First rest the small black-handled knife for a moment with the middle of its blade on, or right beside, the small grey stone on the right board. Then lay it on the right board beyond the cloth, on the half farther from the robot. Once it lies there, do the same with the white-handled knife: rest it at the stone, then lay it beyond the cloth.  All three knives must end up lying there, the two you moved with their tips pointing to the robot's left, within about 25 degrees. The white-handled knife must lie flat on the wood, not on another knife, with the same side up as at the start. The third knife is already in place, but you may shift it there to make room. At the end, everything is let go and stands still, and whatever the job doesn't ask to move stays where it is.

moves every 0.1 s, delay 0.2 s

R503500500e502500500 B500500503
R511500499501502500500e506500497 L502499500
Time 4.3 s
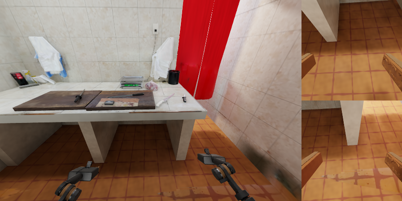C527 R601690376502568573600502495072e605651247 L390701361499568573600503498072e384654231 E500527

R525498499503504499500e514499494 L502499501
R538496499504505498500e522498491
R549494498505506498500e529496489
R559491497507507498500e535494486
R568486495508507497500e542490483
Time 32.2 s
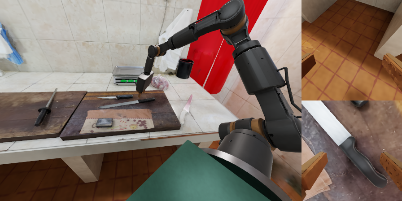C536 R491594396482598510544499590060e564489353 L337695264452568555577503564072e418649161 E460537

R534499491500526500500
R534499491500527500500
R534499491500526499500
R534499492501526499500
R534499492501527500500
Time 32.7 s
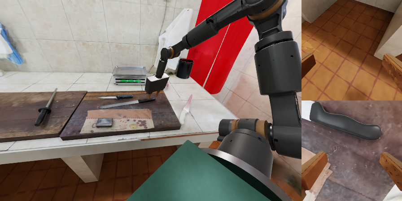C536 R511594391488598517583500555060e571480340 L337695264452568555577503564072e418649161 E460537

R535499491500527500500
R536499490500526500500
R537501490500526500500
R539502490500527499500
R543506489500527499500
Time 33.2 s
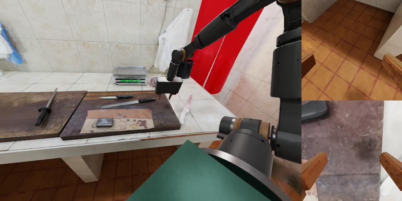C536 R530594386498598521600500506060e571474327 L337695264452568555577503564072e418649162 E460537

R545510488500526500500
R545516487500523500500
R545520487500521499500
R534517490500513500500
R520512494500504500500
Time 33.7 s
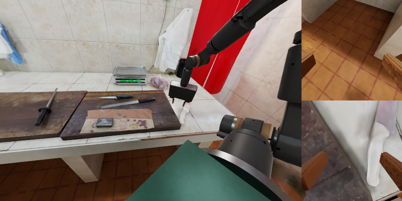C536 R553600380509598519591500459060e572472319 L337695264452568555577503564072e418649162 E460537

R509506497
R502501499
hold
hold
R504508499
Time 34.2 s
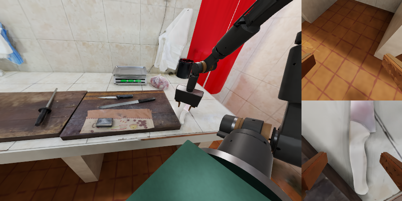C536 R561604378511598519587500451060e573473321 L337695264452568555577503564072e418649162 E460537

R507516498
R506524496
R504528498
R502522498
R501514498
R501506499499500500460
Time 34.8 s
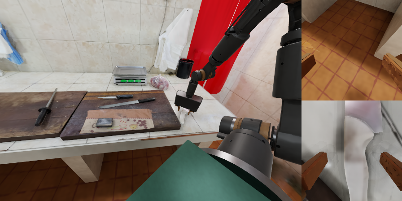C536 R563614378510598519587500451060e571475329 L337695264452568555577503564072e418649162 E460537

R500502499499500500460
R500500500500500500460
R500500500500500500461
R500500500500500500466
R500500500500500500467
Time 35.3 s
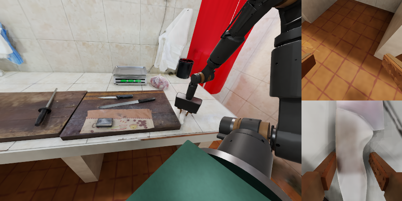C536 R563617377511598518587500451034e571476331 L337695264452568555577503564072e418649162 E460537

R500500500500500500467
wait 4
R500489500
R500478500
R495463499501499500490
R490450498501497500490
R478455492501487500490
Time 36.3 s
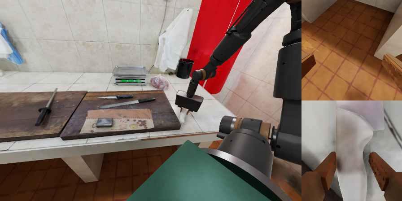C536 R563611376511598517587499451034e573474326 L337695264452568555577503564072e418649162 E460537

R468463488501477501490
R466477485501474501490
R465488485501474501490
R467496485500474500490
R469499486500473500490
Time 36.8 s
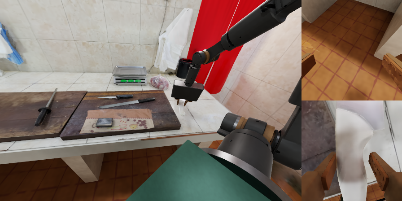C536 R550592370504598521599500483034e580469308 L337695264452568555577503564072e418649162 E460537

R470500486500473500490
R471500486500474500490
R472500487500474500490
R473501487499474501490
R473501487499474501490
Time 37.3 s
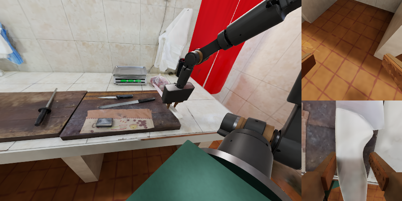C536 R533591362494598520594499534034e583470311 L337695264452568555577503564072e418649162 E460537

R472500486500473500490
R472500486500474500490
R472500486500474500490
R471502486500474500490
R470503485499474500490
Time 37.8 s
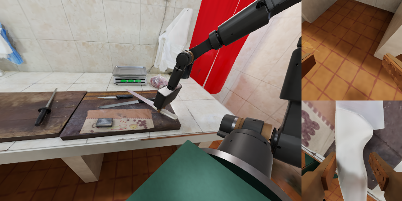C536 R518592355485598514565499576034e584472322 L337695264452568555577503564072e418649162 E460537

R467504484499473500490
R465507483500474500490
R462510481500476500490
R460513480499478500490
R471512485499487500490
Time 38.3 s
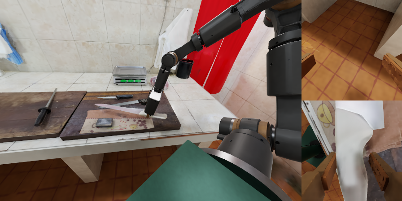C536 R500594347480598505520499598034e576476334 L337695264452568555577503564072e418649162 E460537

R482510490500496500490
R491505495
R498501498
hold
hold
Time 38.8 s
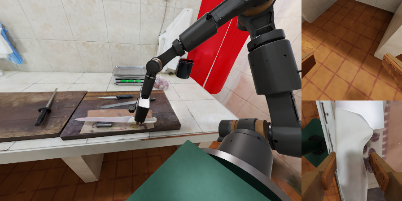C536 R489599341480598501501499600034e563479338 L337695264452568555577503564072e418649162 E460537

hold
R501506501
R501513501
R501512500
R501509500
R501508500
R501507499
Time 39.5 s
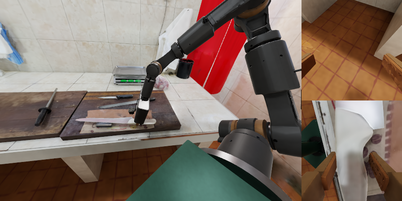C536 R489602341479598501502499600034e562480340 L337695264452568555577503564072e418649162 E460537

R500504500
hold
hold
hold
hold
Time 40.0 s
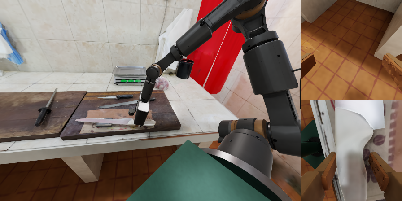C536 R488604341479598501502499600034e561480340 L337695264452568555577503564072e418649162 E460537

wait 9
R501489502
R501477505
R503477521500499500490
R505480536
R507489550500498500490
R508496560500497501490
R510501561499497500490
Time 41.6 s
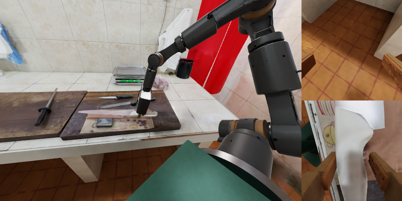C536 R490595352480598501500499600034e569481343 L337695264452568555577503564072e418649162 E460537

R510501562499497500490
R509501563500496501490
R510501561500496501490
R510500563500497500490
R510500563500497500490
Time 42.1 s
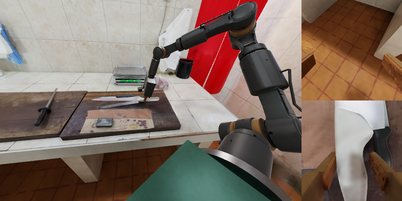C536 R496595386480598499492499600034e575492359 L337695264452568555577503564072e418649162 E460537

R509501563500497500490
R509502563500498500490
R508512550
R506523536500499500490
R504526521
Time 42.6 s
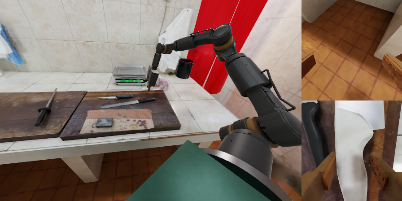C536 R501595419480598498485499599034e572505371 L337695264452568555577503564072e418649161 E460537

R502528508
R500520502
R500512500
R500505500
hold
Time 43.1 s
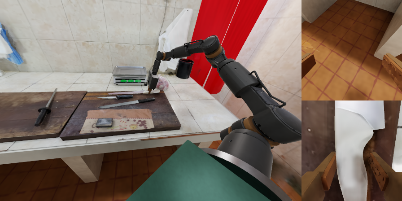C536 R502607426481598497484500599034e568514376 L337695264452568555577503564072e418649161 E460537

hold
hold
R500500500500500500515
R500500500500500500515
R500500500500500500512
hold
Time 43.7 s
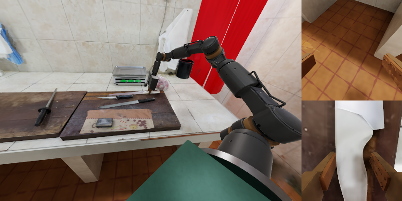C536 R502608426481598497484500599042e568514376 L337695264452568555577503564072e418649161 E460537

hold
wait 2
R500489500
R500479500
R503465498
R506454496
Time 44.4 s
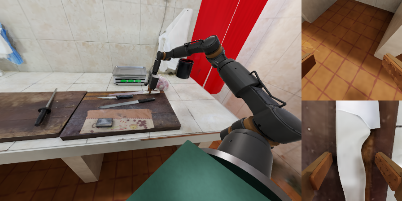C536 R502605427480598497485500599048e569513375 L337695264452568555577503564072e418649161 E460537

R518456490
R530461483
R539468476
R544472474
R542475474
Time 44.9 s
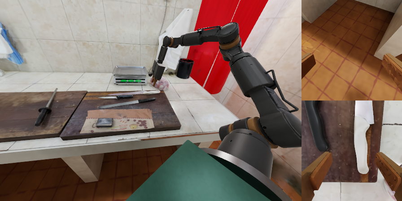C536 R511584420480598497484499599048e580502368 L337695264452568555577503564072e418649162 E460537

R538477477
R527484484
R517490490
R508495495
R502499499
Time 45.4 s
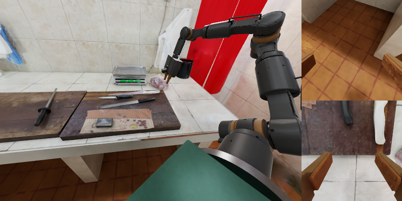C536 R531573409480598498484499599048e601495358 L337695264452568555577503564072e418649162 E460537

hold
hold
hold
hold
hold
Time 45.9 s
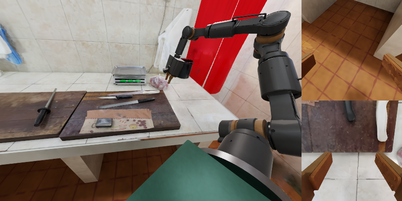C536 R532572408480598498484499599048e603494357 L337695264452568555577503564072e418649162 E460537

hold
hold
hold
hold
hold
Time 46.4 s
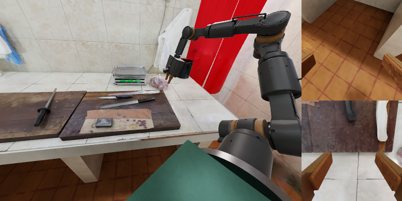C536 R532572408480598497484499599048e603494357 L337695264452568555577503564072e418649162 E460537

hold
hold
hold
hold
hold
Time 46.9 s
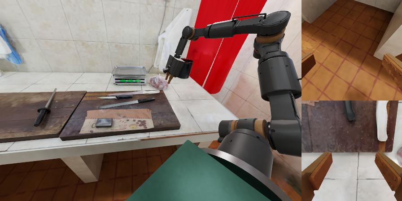C536 R532572408480598497484499599048e603494357 L337695264452568555577503564072e418649162 E460537

done
